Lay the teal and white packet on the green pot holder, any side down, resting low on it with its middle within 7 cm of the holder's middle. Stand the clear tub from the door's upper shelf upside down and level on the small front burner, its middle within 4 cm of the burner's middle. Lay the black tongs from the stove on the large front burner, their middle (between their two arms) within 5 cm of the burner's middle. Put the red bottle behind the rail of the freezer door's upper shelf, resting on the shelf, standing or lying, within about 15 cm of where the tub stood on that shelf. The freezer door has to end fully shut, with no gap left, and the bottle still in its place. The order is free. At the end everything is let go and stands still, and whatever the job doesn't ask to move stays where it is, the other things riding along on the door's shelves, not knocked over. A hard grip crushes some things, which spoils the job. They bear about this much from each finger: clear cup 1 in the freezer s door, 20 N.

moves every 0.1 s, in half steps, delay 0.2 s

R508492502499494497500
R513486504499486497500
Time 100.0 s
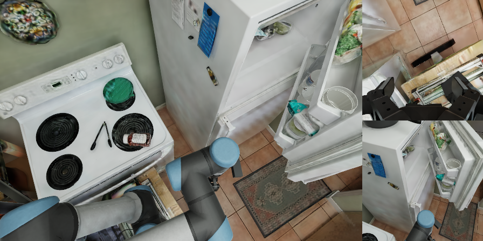C565 R529696281498600498508499400085

R529468509498472493500
R538458512497460491500
R555440517494446486500
R564432522492436485500
R570422526488430484500
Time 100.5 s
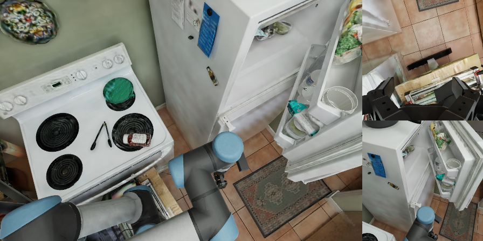C565 R534690283504600497526496404085

R569422528486428483500
R569420528484428483500
R568420529484428485500
R568418531482430484500
R565418533479430485500
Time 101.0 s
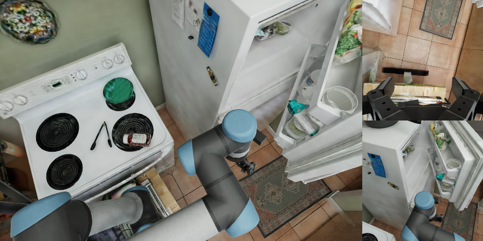C565 R550672289520598494571482432085

R563418534478430485500
R563418534476430484500
R560418535474432484500
R560416537472434483500
R557416539467434484500
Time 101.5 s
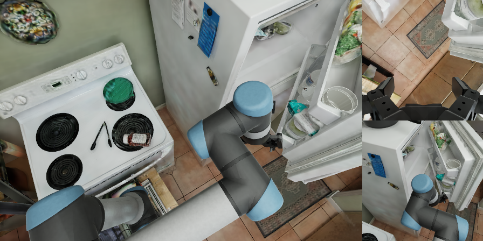C565 R564653296535593493592464482085

R555416538465434483500
R553418539463436484500
R550418541463436484500
R548418542460438486500
R546416541459438485500
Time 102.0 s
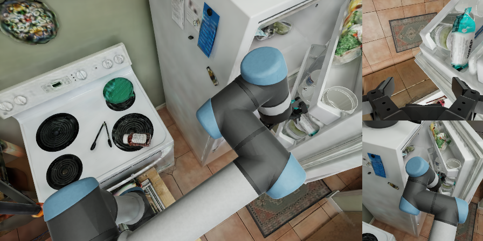C565 R577634304551586493581455538085

R542416540457442485500
R540418541455442484500
R536422540455444484500
R536424540455446484500
R529432536459454485500
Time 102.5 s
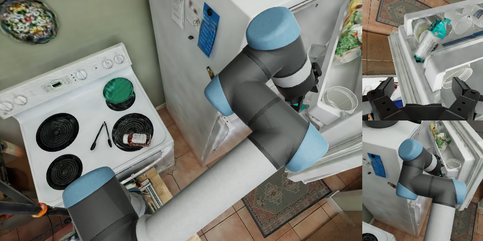C565 R587614313565576493547467582085

R524438532460460488500
R517454526468468490500
R514462523471474491500
R509476518481482494500
R508482515485486495500
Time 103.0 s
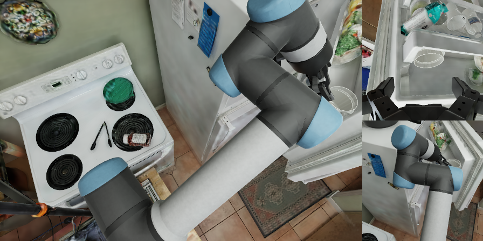C565 R592599320574567495515492599085

R504494508492492500500
R503500505
R501504503
R501504503
R501504503
